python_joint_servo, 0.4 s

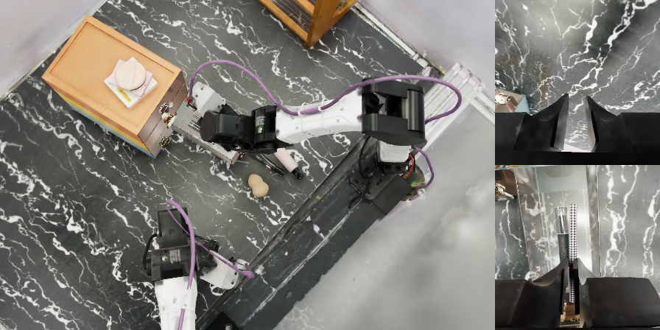R joints 43 99 58 -14 22 28, 329 -71 51, 65 8 -75, 14 -99 1, 9. L joints -37 73 51 -61 8 116, 195 165 90, 2 -17 -98, -44 88 -17, 22. Camera 46 119 1264, 14 -15 -98, -71 -70 0
right.servo_j([0.748, 1.736, 1.019, -0.236, 0.381, 0.481])
right.gripper.move(0.009)
left.servo_j([-0.645, 1.265, 0.883, -1.067, 0.135, 2.024])
left.gripper.move(0.022)

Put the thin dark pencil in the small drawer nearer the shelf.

right.servo_j([0.761, 1.751, 1.001, -0.162, 0.434, 0.502])
right.gripper.move(0.000)
